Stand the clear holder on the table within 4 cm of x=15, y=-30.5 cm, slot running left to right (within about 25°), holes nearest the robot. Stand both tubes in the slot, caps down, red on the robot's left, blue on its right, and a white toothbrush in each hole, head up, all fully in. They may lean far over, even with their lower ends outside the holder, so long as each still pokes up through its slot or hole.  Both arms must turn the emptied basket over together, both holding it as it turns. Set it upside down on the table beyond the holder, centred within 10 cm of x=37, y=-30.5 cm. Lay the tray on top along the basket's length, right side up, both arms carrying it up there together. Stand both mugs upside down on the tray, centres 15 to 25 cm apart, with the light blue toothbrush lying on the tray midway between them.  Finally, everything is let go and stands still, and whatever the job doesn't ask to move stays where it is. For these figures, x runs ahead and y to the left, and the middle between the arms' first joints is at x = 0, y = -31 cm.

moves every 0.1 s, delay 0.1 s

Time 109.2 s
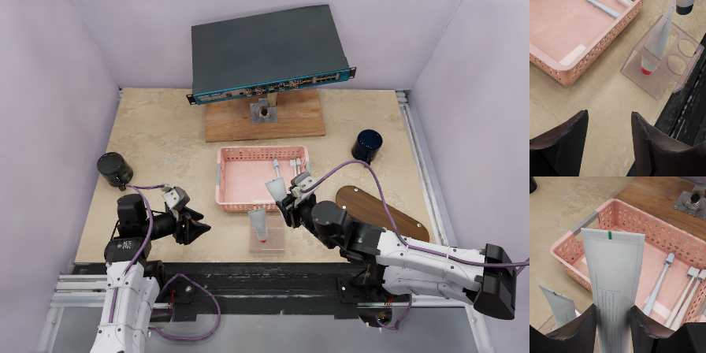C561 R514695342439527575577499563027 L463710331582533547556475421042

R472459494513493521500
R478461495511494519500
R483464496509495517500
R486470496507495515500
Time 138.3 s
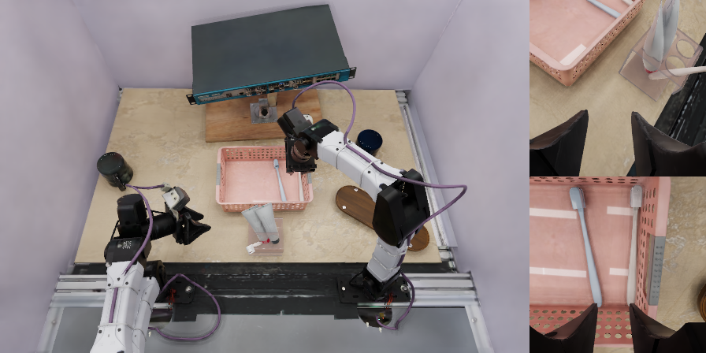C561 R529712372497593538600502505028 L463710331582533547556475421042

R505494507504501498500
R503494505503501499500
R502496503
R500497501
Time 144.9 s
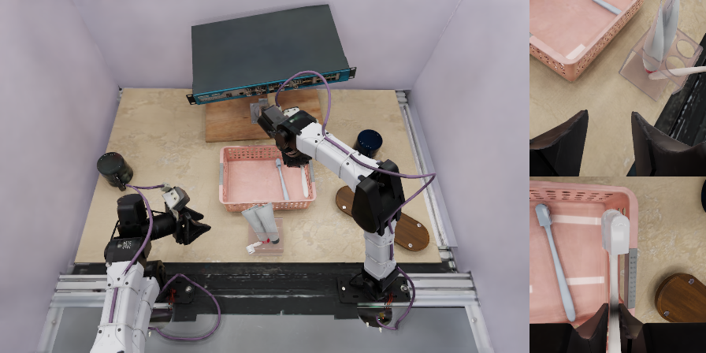C561 R533708376525587544595470506008 L463710331582533547556475421042

R485467486510474520493
R483467487510473521493
R482466487511472522493
R482465486511472523493
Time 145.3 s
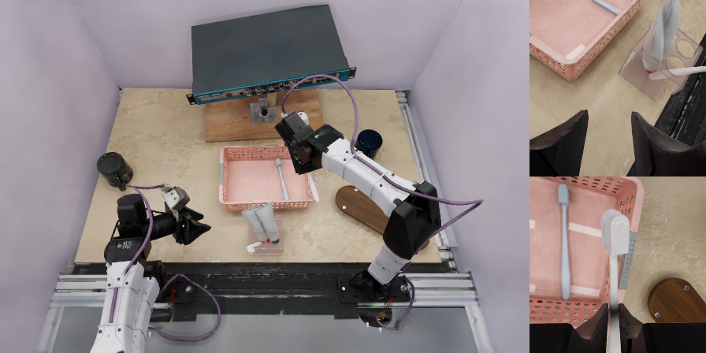C561 R535703370504585552595480525008 L463710331582533547556475421042

R482465484511472523493
R482464483511472523493
R481465479511471523493
R481466476512470522493
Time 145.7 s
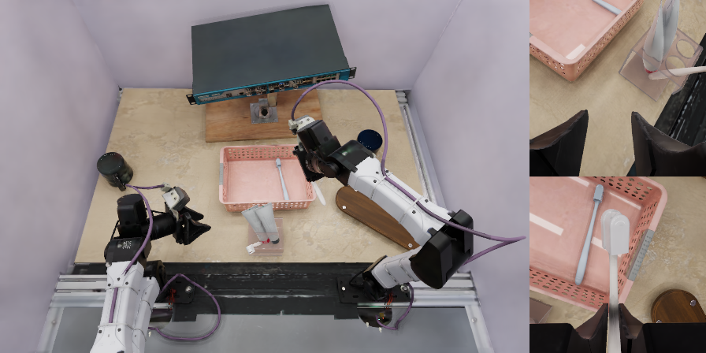C561 R535697363480581555589492545008 L463710331582533547556475421042

R480467472512470522493
R479468470512469522493
R478468466512469523493
R479469463512469523493
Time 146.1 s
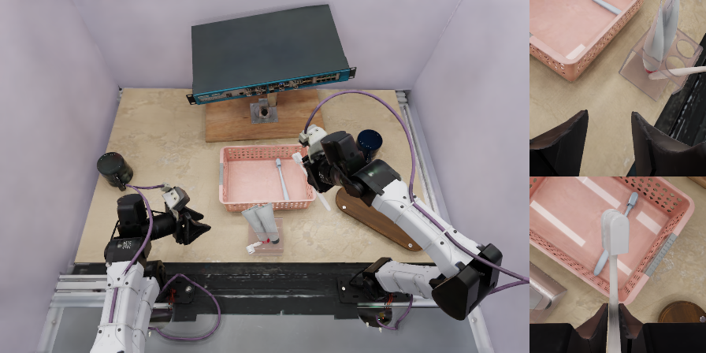C561 R535693355457572554578500563008 L463710331582533547556475421042

R479469460512469523493
R478469458512468522493
R478469456512468522493
R479470454512468522493
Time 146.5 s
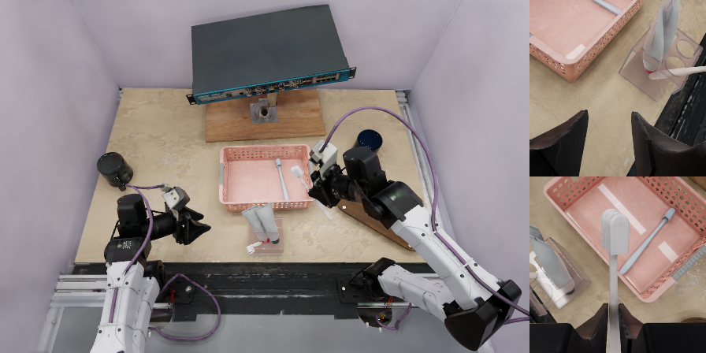C561 R533690343435560546561506579008 L463710331582533547556475421042

R480470453512468522493
R481469452512468522493
R480470453512467522493
R479471453512467522493
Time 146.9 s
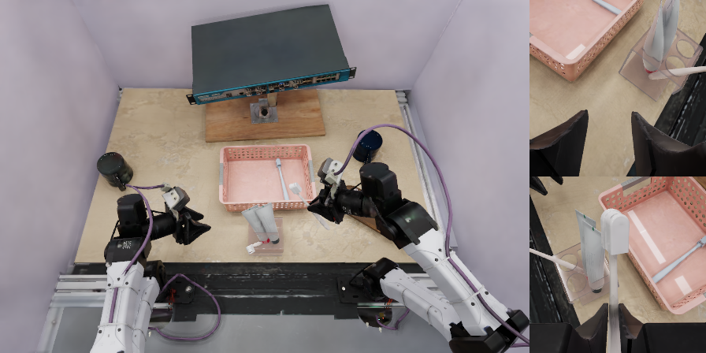C561 R531687332418546534541507591008 L463710331582533547556475421042

R477473456512467521493
R475473459513467522493
R470474464513467522493
R467476468513466522493
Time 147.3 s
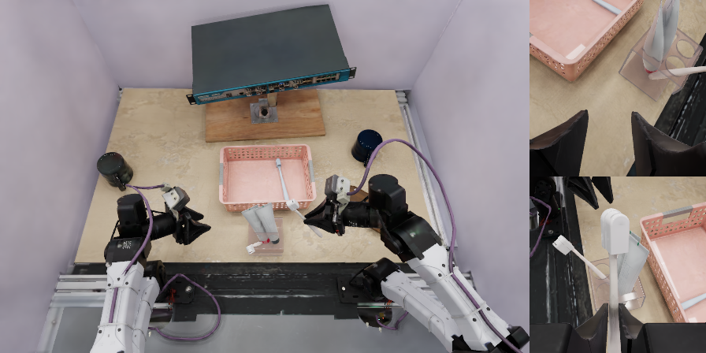C561 R527685322407531517520504598008 L463710331582533547556475421042

R461477473514466522493
R458476479514467522493
R459482483513470521493
R465484485513473520493
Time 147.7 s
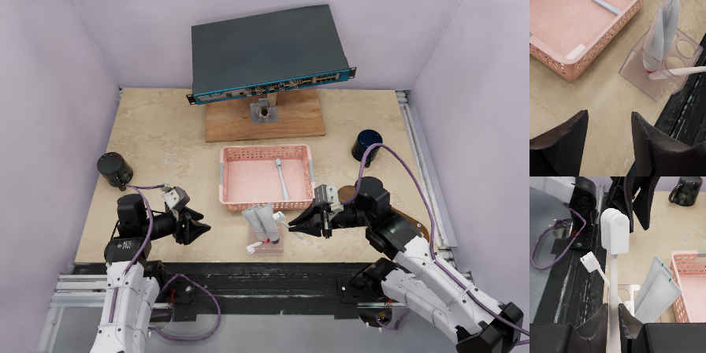C561 R516687318402518495495499600008 L463710331582533547556475421042

R472483486513476519493
R480480486512480517493
R488479485511484516493
R494483485509487513493
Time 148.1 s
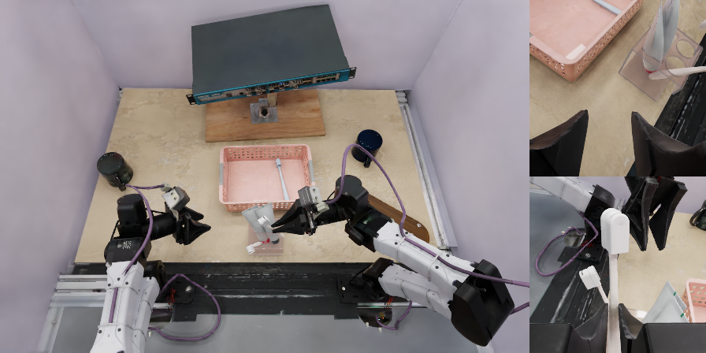C561 R508690319402509481480494598008 L463710331582533547556475421042

R497489485507489509493
R498491486506489507493
R498493486505490506493
R498496486504490505493
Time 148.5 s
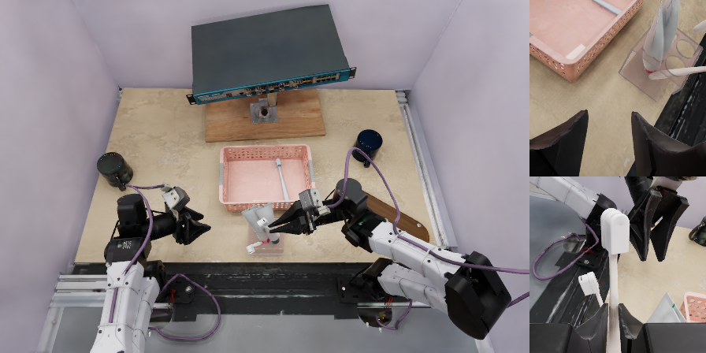C561 R506691318403505478478489597008 L463710331582533547556475421042

R499497486503491505493
R499494486503491505493
R500491487503491505493
R500488487503491504493
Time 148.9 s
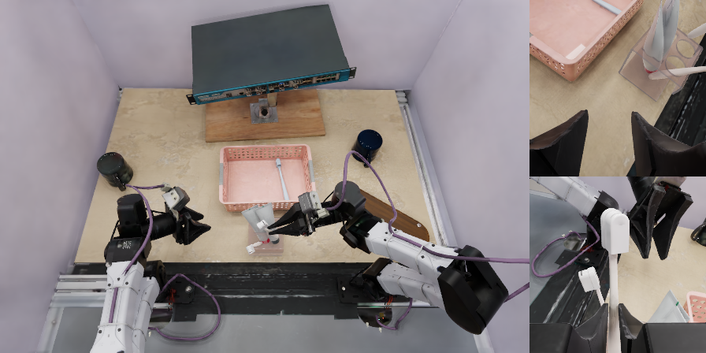C561 R506693318403504477477488597008 L463710331582533547556475421042

R500488487503491504493
R500489487503492503493
R500489487503492503493
R500490489502493503493
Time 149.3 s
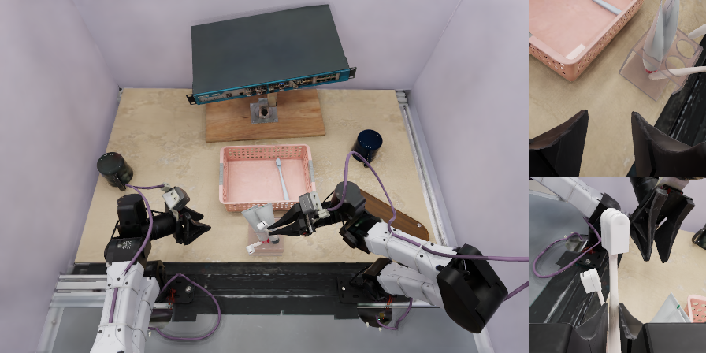C561 R506693317403503475475487596008 L463710331582533547556475421042

R500490492502495503493
R500491496502497502493
R500493498
R499495500
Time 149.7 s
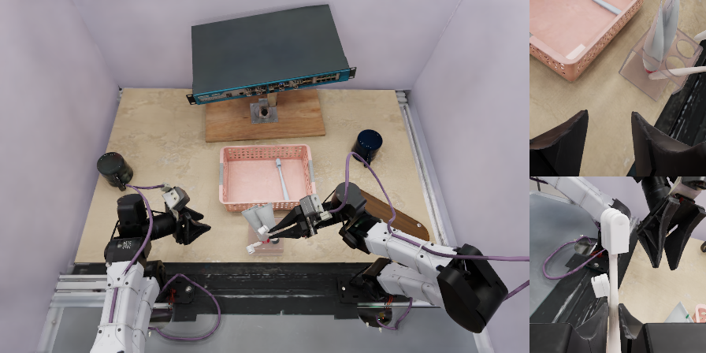C561 R506691315405501470470486594008 L463710331582533547556475421042

R499496502
R499498503
R499499503
R499501502
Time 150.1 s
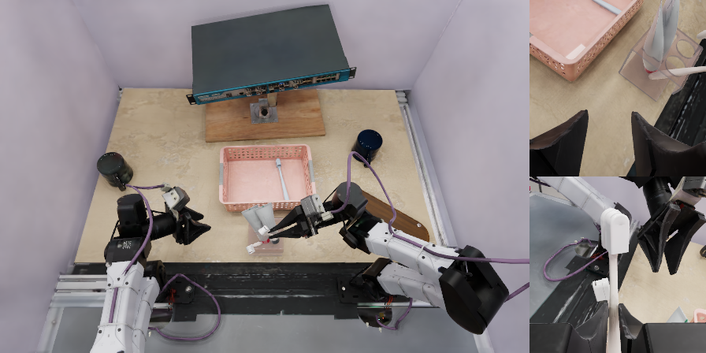C561 R506690314405501469469484594008 L463710331582533547556475421042

R500502502
R500502502
R500501502
hold
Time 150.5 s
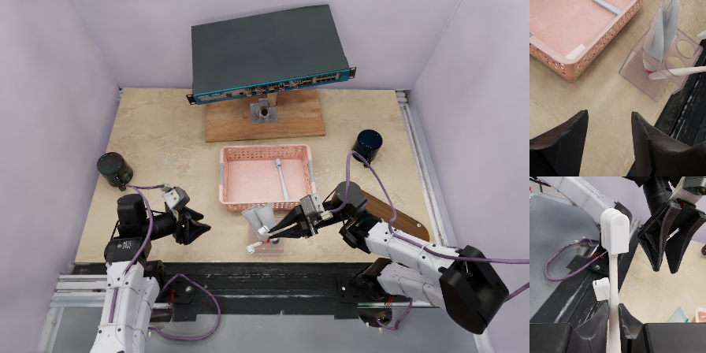C561 R506690314405501469469485594008 L463710331582533547556475421042

hold
R500507502
R500514502
R500527502
R501538501
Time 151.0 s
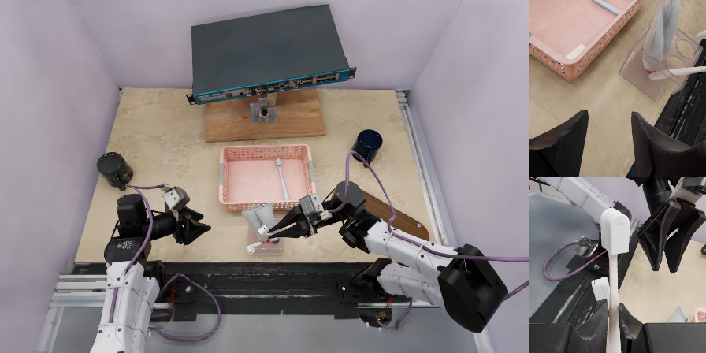C561 R506691315405501469469485594008 L463710331582533547556475421042

R503549500
R504549500
R504543501503501503493
R504536501505501505493
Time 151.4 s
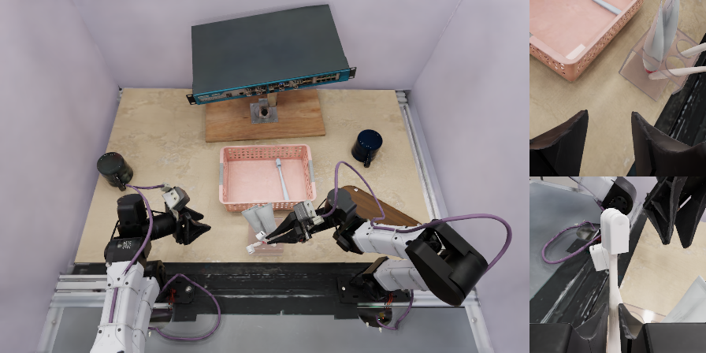C561 R505706315405504469469491595008 L463710331582533547556475421042

R504526501506500506493
R505520499506500506493
R505508498506500505493
R507506497502501502493
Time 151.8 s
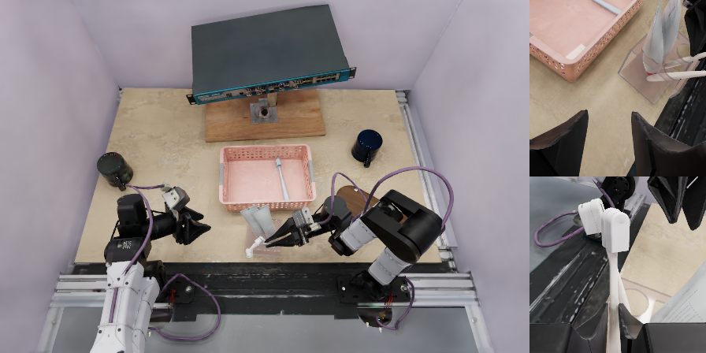C561 R504715316405502468468486594008 L463710331582533547556475421042

R508506497
R507506497
R507506497
R507506496
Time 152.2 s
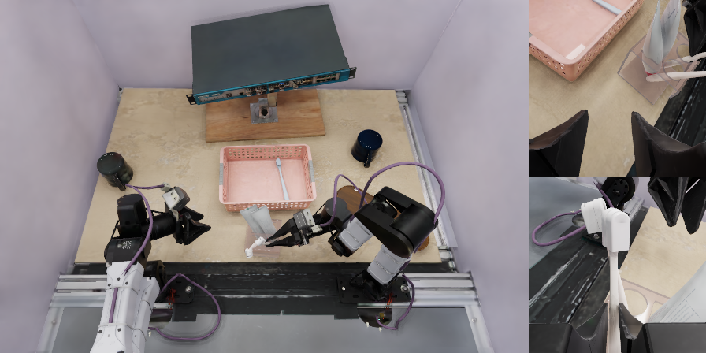C561 R505715316405500468468483593008 L463710331582533547556475421042

R506506497
R504506498
R503506499497500498515
R502505499497500498515
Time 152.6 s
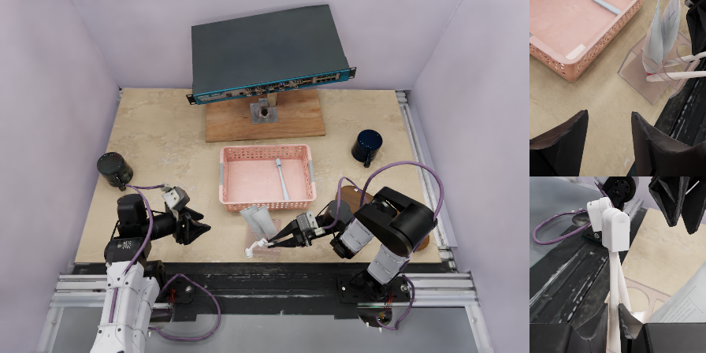C561 R506716316405500469469481593008 L463710331582533547556475421042

R502505499497500498514
R500501498
R499498499
R499497499
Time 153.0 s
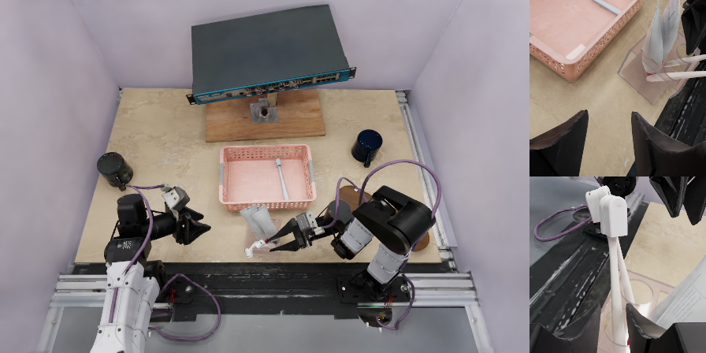C561 R507718316405501470470485594022 L463710331582533547556475421042

R499497499
R499497500
R498497500
R511494504502501498500
R523491509503501496500
R534487514502504492500
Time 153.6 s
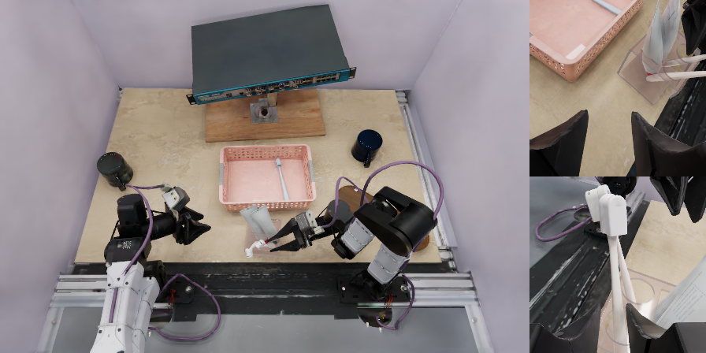C561 R508717317404502471471486595022 L463710331582533547556475421042

R540492513499505488500
R532501509490509484500
R526504510484513483500
R521502511482518483500
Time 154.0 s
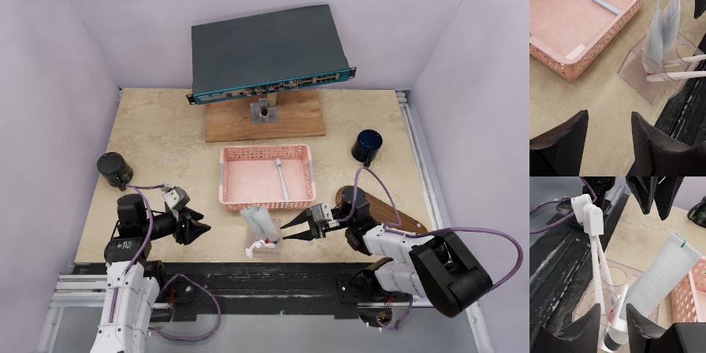C561 R517710323402508480479481596022 L463710331582533547556475421042

R516502513481520483500
R512503516481522484500
R511501520482524484500
R511498522483525485500
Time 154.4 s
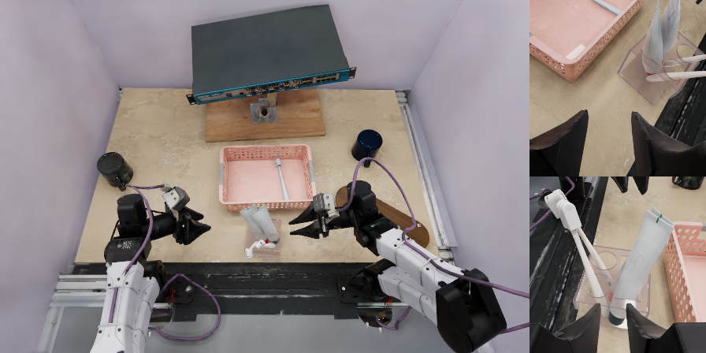C561 R521709326402520496495497600022 L463710331582533547556475421042

R510493523485525486500
R509493524486526487500
R508495524486526487500
R506495524487525487500
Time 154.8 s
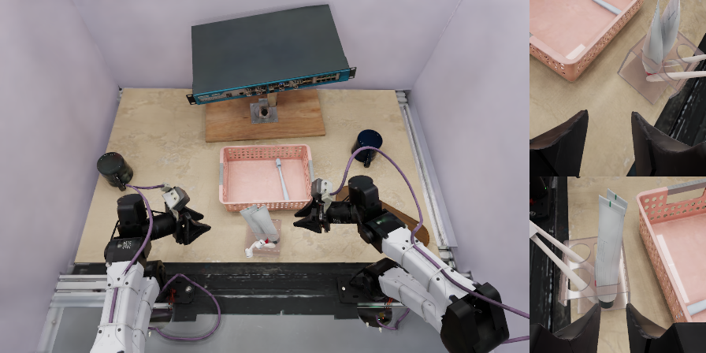C561 R524707332407533515519510598022 L463710331582533547556475421042

R506494526488525487500
R505495529488526487500
R504497530489526487500
R503498530489526488500
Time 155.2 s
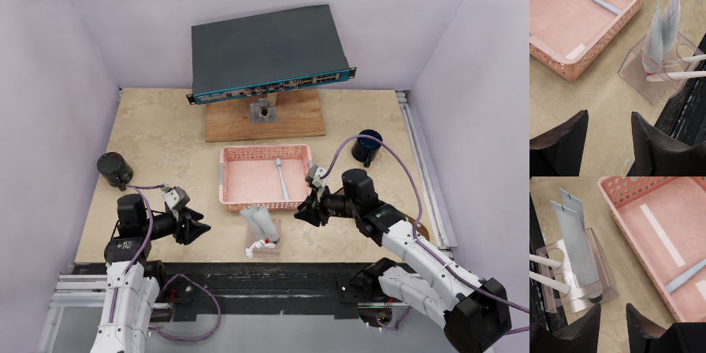C561 R526707338417548530542517589022 L463710331582533547556475421042

R503497531490526488500
R503496533491526488505
R502495533491526488505
R501495534492526488505
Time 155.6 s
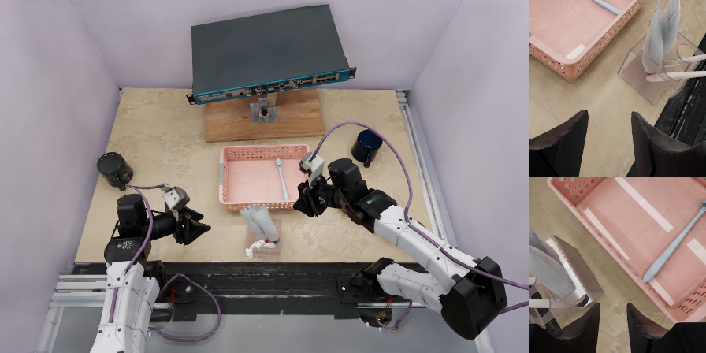C561 R526708345433562540564520574025 L463710331582533547556475421042

R500496533492526489500
R500497533492526489500
R500498533492526489500
R500499533492526488500
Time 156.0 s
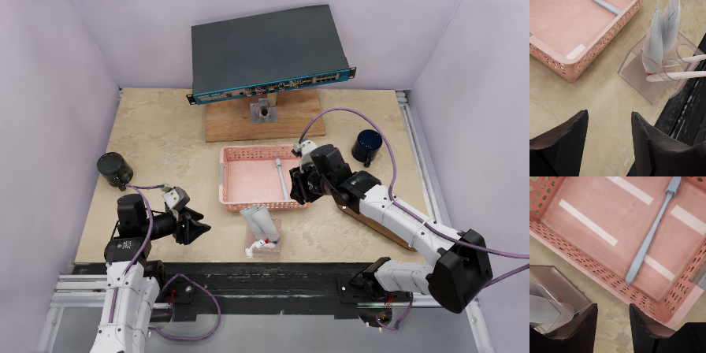C561 R526708354451574546581519556028 L463710331582533547556475421042

R499500532492526488500
R499500531491526488500
R500501529492524488500
R502500521494519491500
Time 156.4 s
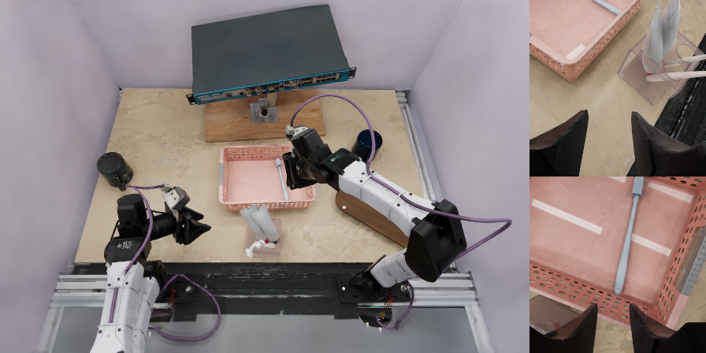C561 R524709363471584547593513533028 L463710331582533547556475421042

R503500517495516491505
R503500513496514492505
R500499516497513493500
R500500514497511493500
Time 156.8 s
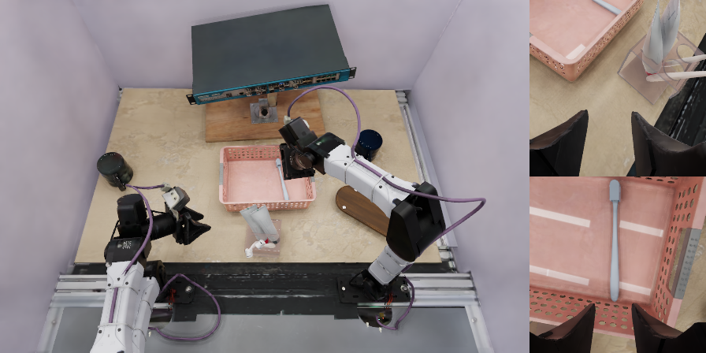C561 R524710369485588544598508518033 L463710331582533547556475421042

R501499511498509494500
R501498511499508494500
R501498511499508495500
R500498512499508495500
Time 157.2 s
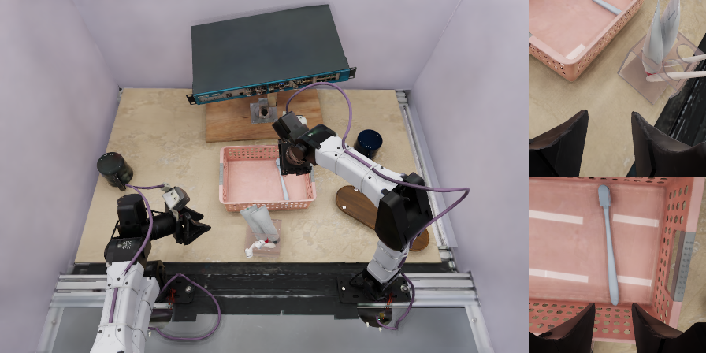C561 R524711371492591541599504509033 L463710331582533547556475421042

R500499511499507495500
R502499508500505496500
R503498506501503496500
R503497505501502497500
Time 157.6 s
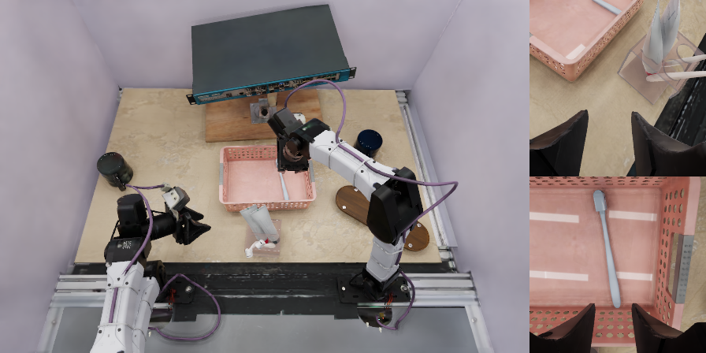C561 R523712373497592539600502504033 L463710331582533547556475421042

R502496506502502497500
R501496507502501498500
R501497507502501498500
R500498506
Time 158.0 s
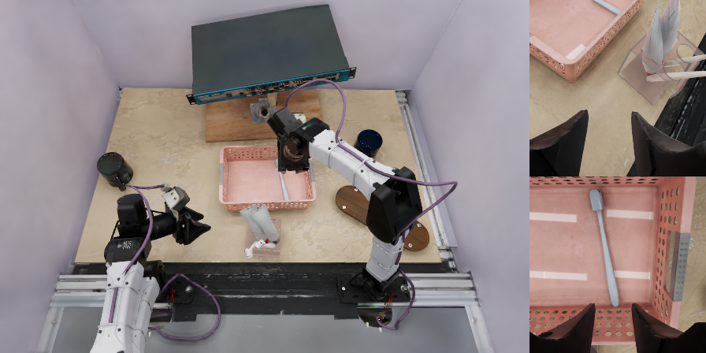C561 R524711373498592539600501503033 L463710331582533547556475421042

R501499504
hold
hold
hold
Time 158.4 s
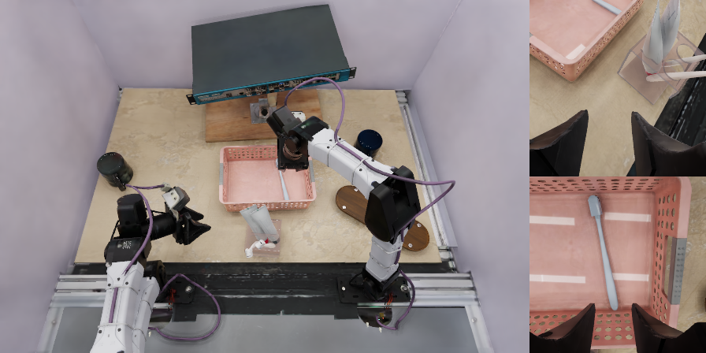C561 R524711374500592540600499502033 L463710331582533547556475421042

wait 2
R498505500497498500500
R497510499494496499500
R494519499488492499500
R492527496482489499500
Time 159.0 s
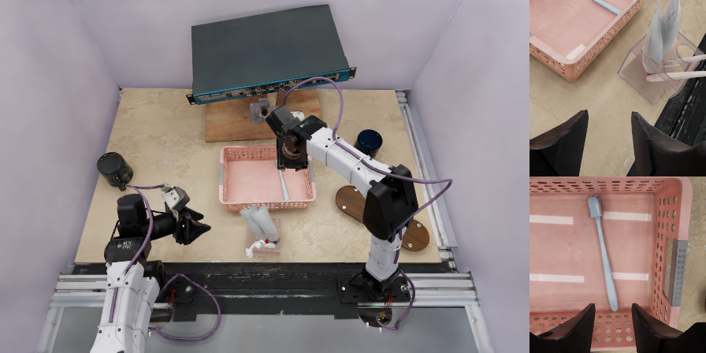C561 R523712375501592539600498503033 L463710331582533547556475421042

R492536495479487500494
R494543494479487500494
R497534491483490501500
R497533492489492502500
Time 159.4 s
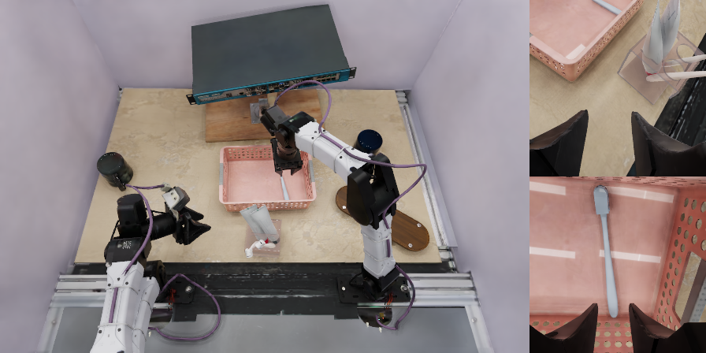C561 R522723376501597523599496512027 L463710331582533547556475421042

R497532496494495503500
R496533500497497504500
R498540500496498503500
R498541500496498502500
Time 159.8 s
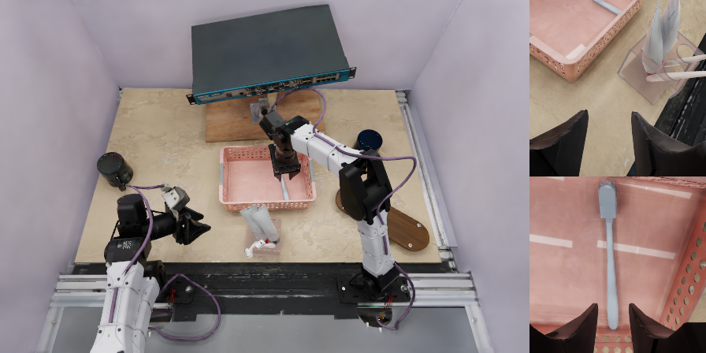C561 R521731376500598519599497517027 L463710331582533547556475421042

R497537501497498503500
R497525500497498503500
R498517498497499503500
R500510496497499503500
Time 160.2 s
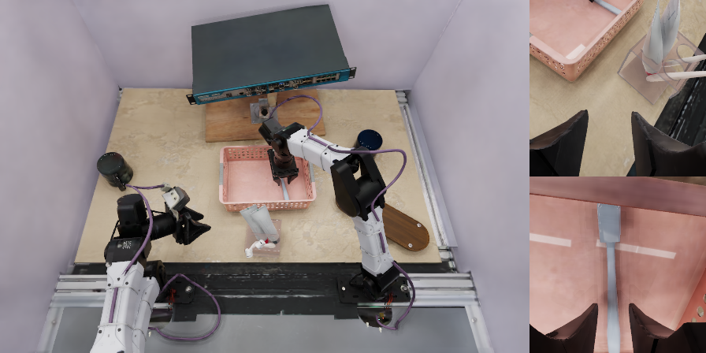C561 R520739378500598518598497517027 L463710331582533547556475421042

R500508495497499503500
R500507494497499503500
R501507493497499502500
R501506493497499501500
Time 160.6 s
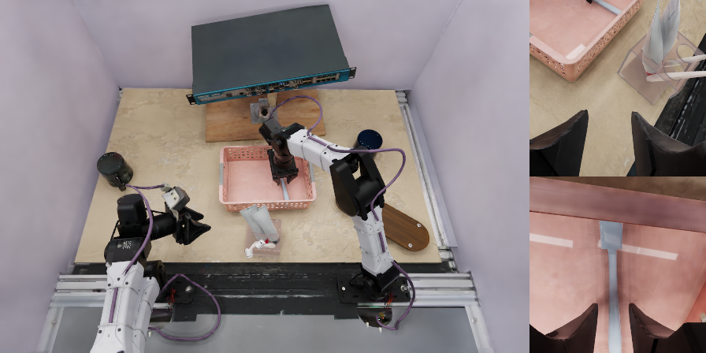C561 R520740378499598518598498517027 L463710331582533547556475421042

R501504495
R500501498499499501473
R500501498499500500473
R502501498499500500484
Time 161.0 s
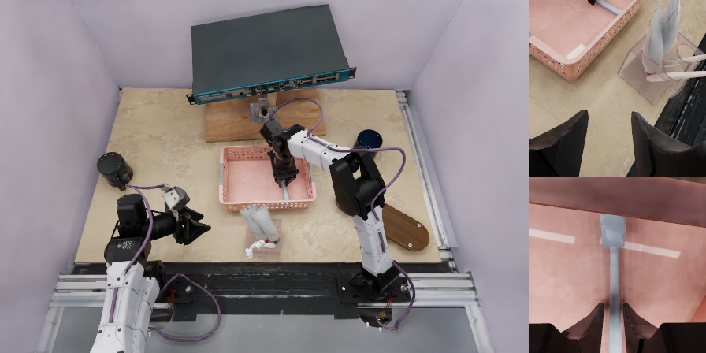C561 R520741377498599516598500518013 L463710331582533547556475421042

R501501498500500500492
R501501498500500499492
R502501498500500499492
R501501498
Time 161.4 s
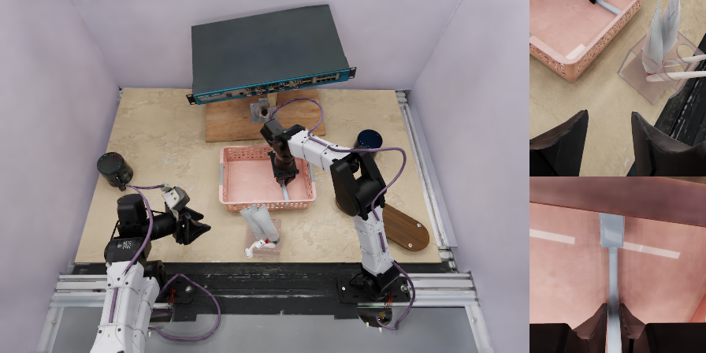C561 R520741377497599516598500518009 L463710331582533547556475421042

R501501498
R499490500
R498479502
R498464503502500500492
R496450505506500501492
R495446506508500502492
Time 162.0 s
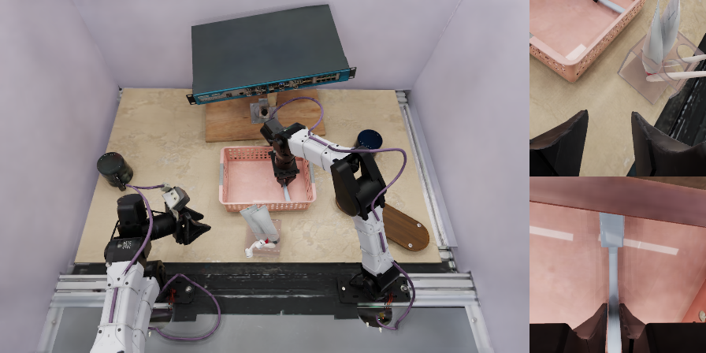C561 R521739376499599514598499518009 L463710331582533547556475421042

R496436507512500503492
R496427509515501504492
R496423510516501504492
R504427505515507503492
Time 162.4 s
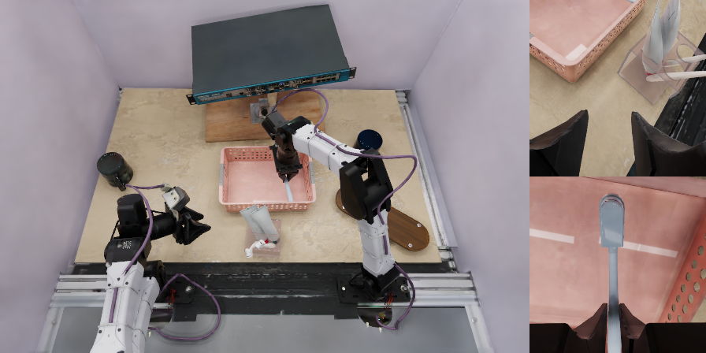C561 R522729376498598518598499518009 L463710331582533547556475421042

R514433500512512503492
R515450498509512502492
R523464495505517501492
R530477492502522500492
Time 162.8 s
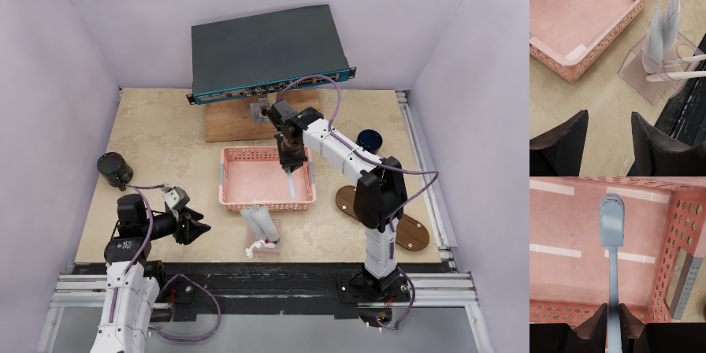C561 R523714375496596526599501512009 L463710331582533547556475421042

R540485489499527500492
R545485487498529500492
R544482488499530500492
R542481487499530501492
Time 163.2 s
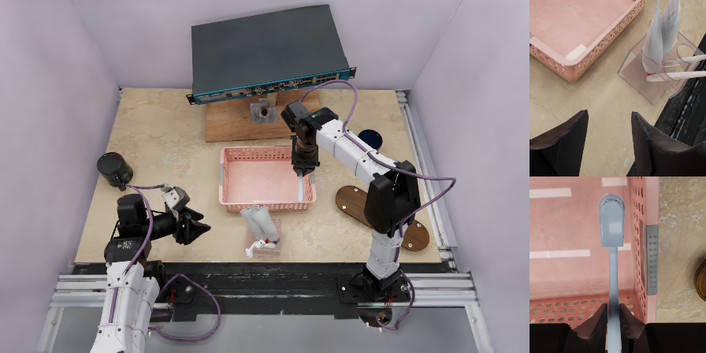C561 R534713371502598522599500490009 L463710331582533547556475421042

R543484485499529501492
R545487483498528500492
R534488487500521500492
R532490488500518500492
